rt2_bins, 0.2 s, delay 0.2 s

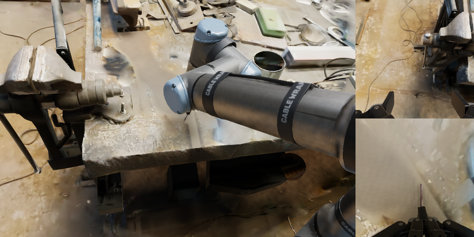R 521 -276 46, -1 -1 -100, -65 -76 1, 2. L 375 366 369, 46 -3 -89, 1 -100 3, 87. Camera 76 0 699, 52 -28 -81, -29 -95 14

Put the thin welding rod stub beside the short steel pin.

0 128 128 128 128 128 128 254 128 128 128 128 128 128 1
